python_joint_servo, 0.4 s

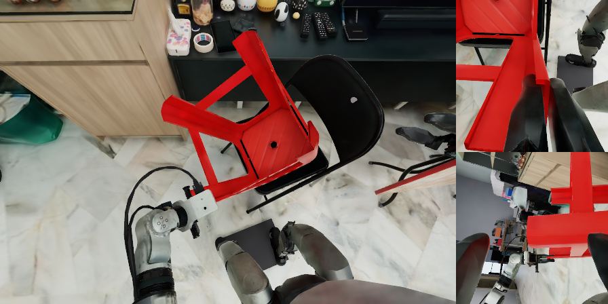R joints -1 -59 -45 27 108 92 14, 260 -263 543, 70 70 -12, 11 -28 -95, 75. L joints -30 47 -39 37 -11 -14 -65, 287 154 327, 12 -65 -75, -99 -9 -8, 6. Camera 210 140 888, 34 -13 -93, -34 -94 1
right.servo_j([-0.023, -1.036, -0.783, 0.475, 1.894, 1.614, 0.246])
right.gripper.move(0.075)
left.servo_j([-0.528, 0.821, -0.677, 0.643, -0.197, -0.244, -1.130])
left.gripper.move(0.006)

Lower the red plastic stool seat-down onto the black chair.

right.servo_j([-0.019, -1.046, -0.796, 0.478, 1.880, 1.607, 0.262])
left.gripper.move(0.000)
